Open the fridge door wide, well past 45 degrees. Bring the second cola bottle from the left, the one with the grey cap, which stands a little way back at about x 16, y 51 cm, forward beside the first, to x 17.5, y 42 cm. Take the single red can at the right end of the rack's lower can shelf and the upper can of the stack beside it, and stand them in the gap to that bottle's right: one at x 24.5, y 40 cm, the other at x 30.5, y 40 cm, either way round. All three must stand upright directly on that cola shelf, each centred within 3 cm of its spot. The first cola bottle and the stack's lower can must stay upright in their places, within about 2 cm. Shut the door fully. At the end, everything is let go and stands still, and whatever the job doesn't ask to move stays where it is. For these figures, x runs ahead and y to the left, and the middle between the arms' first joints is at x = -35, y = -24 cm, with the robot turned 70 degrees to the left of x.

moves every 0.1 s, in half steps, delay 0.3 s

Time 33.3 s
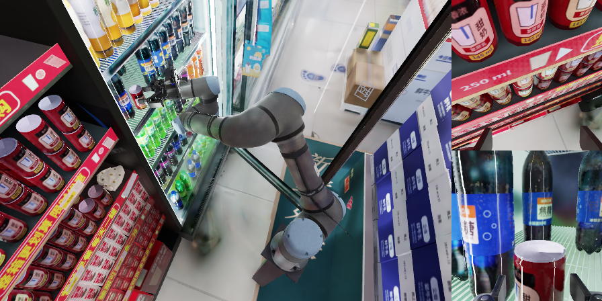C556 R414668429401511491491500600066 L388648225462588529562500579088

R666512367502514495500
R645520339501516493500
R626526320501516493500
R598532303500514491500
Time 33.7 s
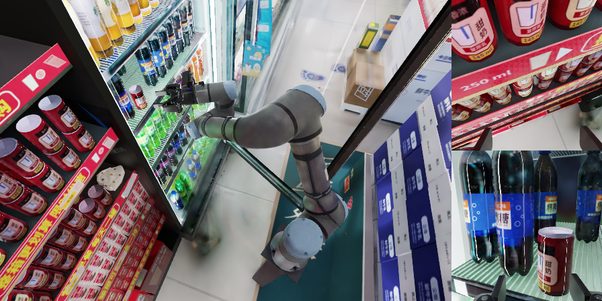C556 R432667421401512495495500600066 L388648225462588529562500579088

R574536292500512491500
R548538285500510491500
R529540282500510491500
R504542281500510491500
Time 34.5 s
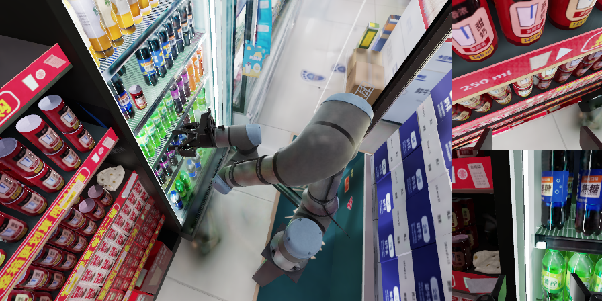C556 R450675375402519506506500600066 L388648225462588529562500579088

R393538323499506489500
R376532361500506491500
R365526391501504493500
R379520429500504496500
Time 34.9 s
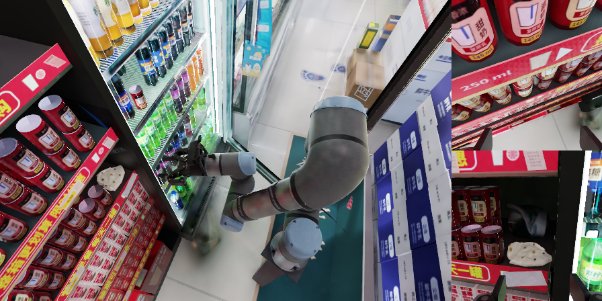C556 R443681350403524509509500600066 L388648225462588529562500579088

R393514457
R421510477
R441506489
R462504497
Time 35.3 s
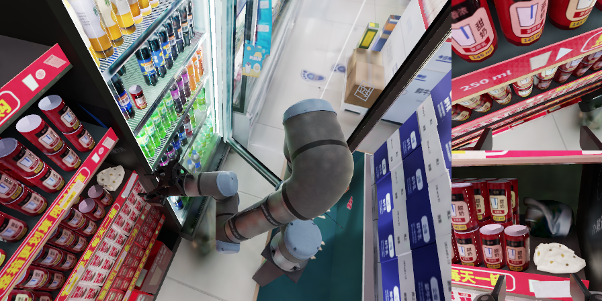C556 R428684336404527510511500599066 L388648225462588529562500579088

R479502499
R489502501
R496502500
hold
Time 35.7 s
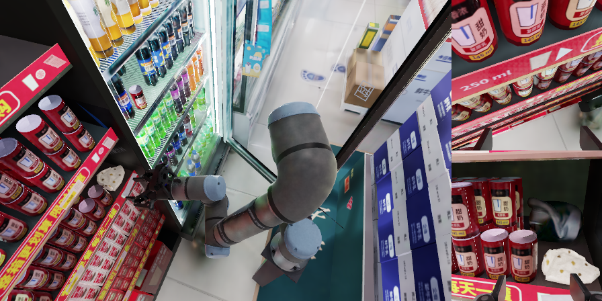C556 R420685334404527511511500599066 L388648225462588529562500579088

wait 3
R480504501501492502500
R462510499502484504500
R426520499502470508500
R396530499501458511500
R385534498500454513500
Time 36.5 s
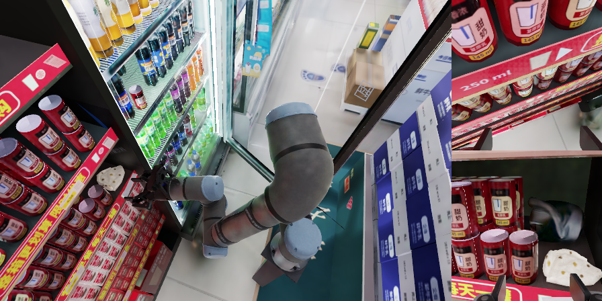C556 R418685334404527510511500599066 L388648225462588529562500579088

R382536497498452514500
R397530496499456512500
R411526496498462510500
R428520496500468509500
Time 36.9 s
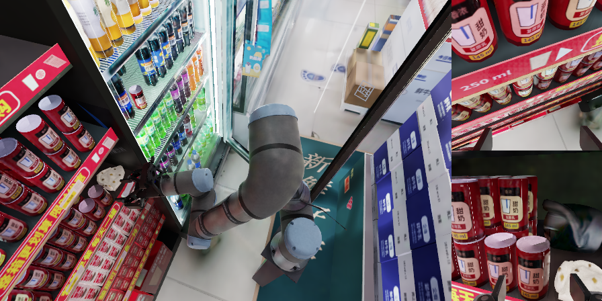C556 R407688333403523496496500600066 L388648225462588529562500579088

R442516496499474507500
R457512495498480505500
R467508497499484503500
R479506497499490503500
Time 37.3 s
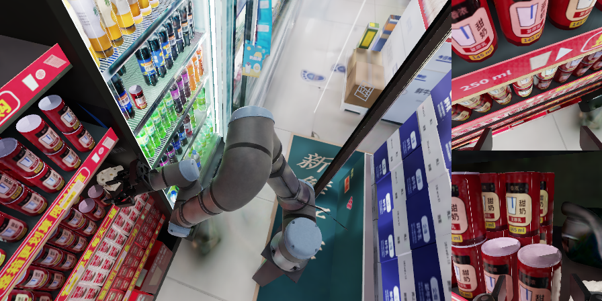C556 R396691333404519480479500598066 L388648225462588529562500579088

R487504497501494502500
R493502499
hold
hold
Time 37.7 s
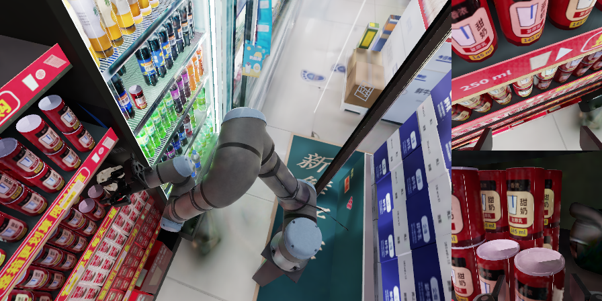C556 R391692332405517473472500596066 L388648225462588529562500579088

hold
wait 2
R500500500500500500460
R500500500500500500460
R500500500500500500460
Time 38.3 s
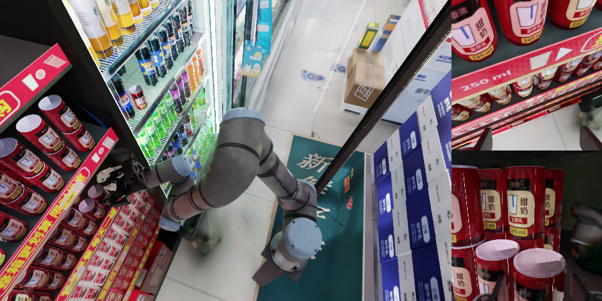C556 R391693332405517472471500596066 L388648225462588529562500579088

hold
R503486505498506501460
R503474510497512504460
R508454512498522505460
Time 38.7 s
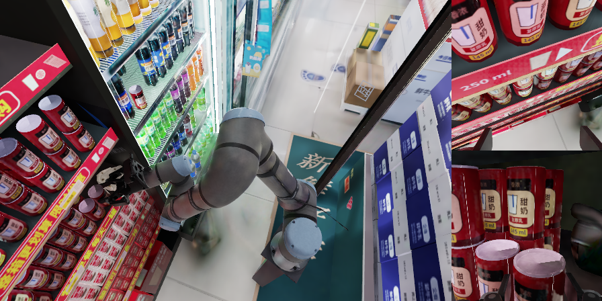C556 R391693332405517472471499596053 L388648225462588529562500579088

R513436512497530508460
R539428503498536505490
R564424494499540503490
R611432484500540500490
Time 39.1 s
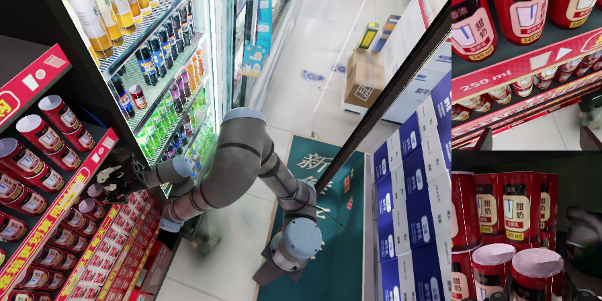C556 R391691333404516476476500597050 L388648225462588529562500579088

R648440477501538497490
R669454475500532496490
R679464477500526496490
R674466499500518496490
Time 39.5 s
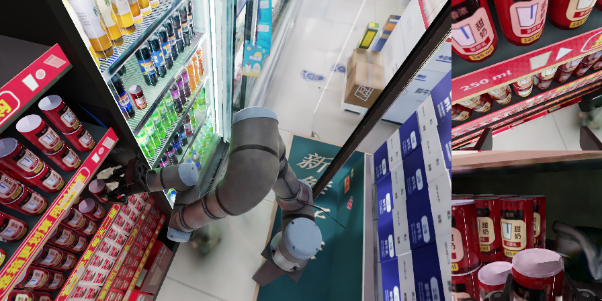C556 R398682333401515491491500600050 L388648225462588529562500579088

R666466522499510498490
R658458568499506498490
R651452608
R638448645
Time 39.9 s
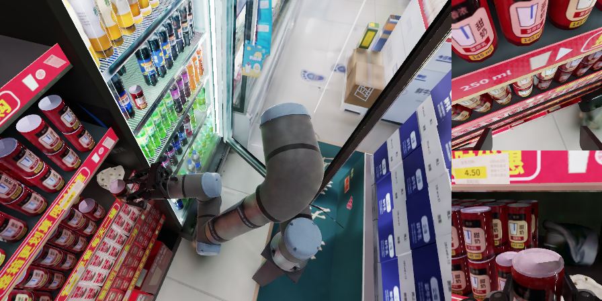C556 R418677330401516503503500600050 L388648225462588529562500579088

R627446671
R612448690
R599448701
R585452713
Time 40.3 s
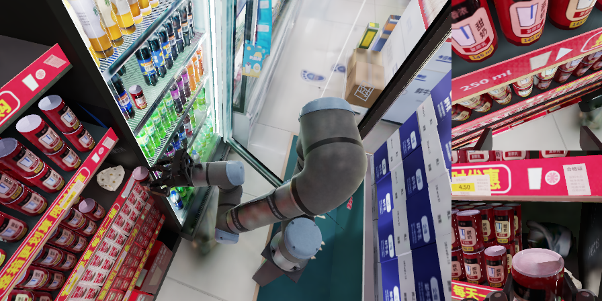C556 R436672342402517505505500600050 L388648225462588529562500579088

R574456718
R560462725501502502490
R548466729
R529470732
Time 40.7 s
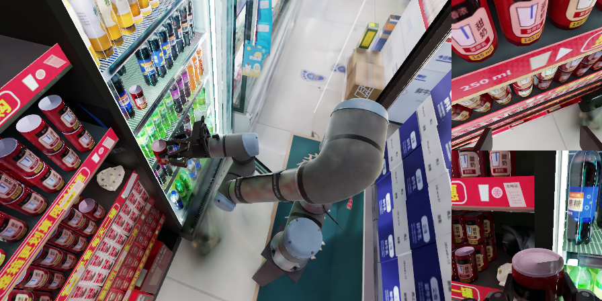C556 R447666365402517505505500600050 L388648225462588529562500579088

R515474734
R491478731
R470482730
R437488718
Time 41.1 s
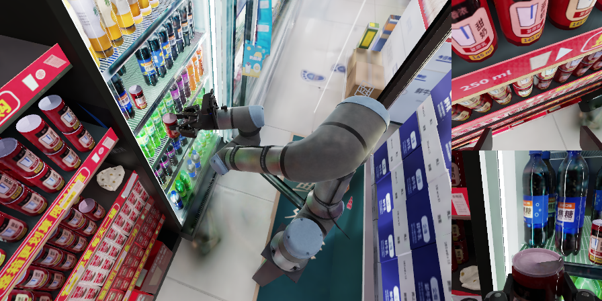C556 R453662393402517505505500600050 L388648225462588529562500579088

R409492705
R384496670
R369498640
R371502603
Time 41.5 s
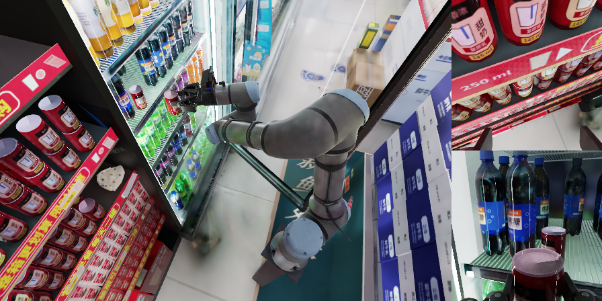C556 R449659420402517506506500600050 L388648225462588529562500579088

R374504575
R390510553
R402516541
R426526526
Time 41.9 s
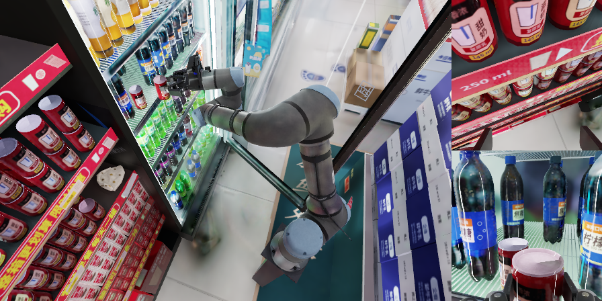C556 R435659438402516506506500600050 L388648225462588529562500579088

R446532518
R465534511
R479534506
R487524502
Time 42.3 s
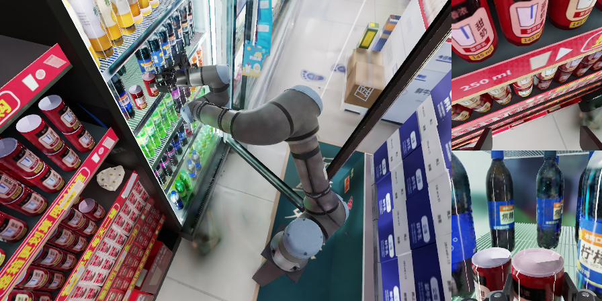C556 R423661444402517506506500600050 L388648225462588529562500579088

R494516501
R496508500
R497504499
hold
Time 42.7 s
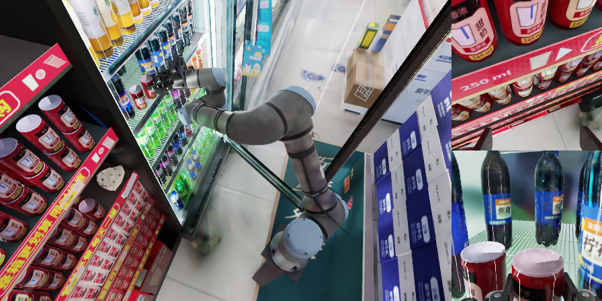C556 R420665445402517506506500600050 L388648225462588529562500579088

hold
hold
R499502498499502498514
R500502500499502498510
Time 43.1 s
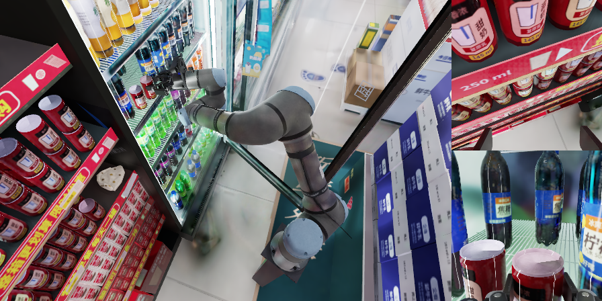C556 R420665445402516506506500600050 L388648225462588529562500579088

R500502500499502498510
R502502499499502498510
R519500497500500500510
R536492495
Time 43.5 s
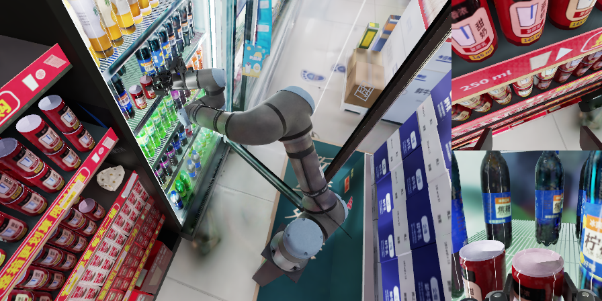C556 R419665445402517506506500600050 L388648225462588529562500579088

R572484488
R604480484501496502500
R637472469500492500500
R664464456500488500500
